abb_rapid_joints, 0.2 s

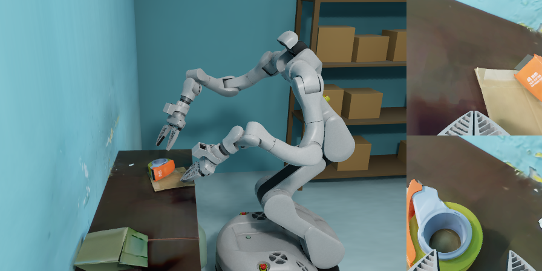R joints -10 -39 -34 -107 73 -79 -19, 603 -77 125, 47 35 -81, 61 -79 1, 72. L joints 59 18 -21 -127 -74 79 27, 518 229 81, 66 -31 -68, -4 -92 38, 0. Camera 594 1784 854, -10 -93 -34, -99 10 0
T_ROB_R: MoveAbsJ [-9.8,-38.6,-33.8,-107.2,73.1,-79.1,-18.7], vmax, fine, tool0;
T_ROB_R: g_MoveTo 72.1;
T_ROB_L: MoveAbsJ [58.7,17.7,-21.1,-126.6,-73.6,79.2,27.3], vmax, fine, tool0;
T_ROB_L: g_MoveTo 0.0;

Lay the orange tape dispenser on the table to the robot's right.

T_ROB_R: MoveAbsJ [-7.0,-37.7,-36.0,-104.6,74.7,-79.3,-20.1], vmax, fine, tool0;
T_ROB_R: g_MoveTo 72.4;
T_ROB_L: MoveAbsJ [57.2,19.6,-19.7,-124.4,-79.5,78.8,32.9], vmax, fine, tool0;
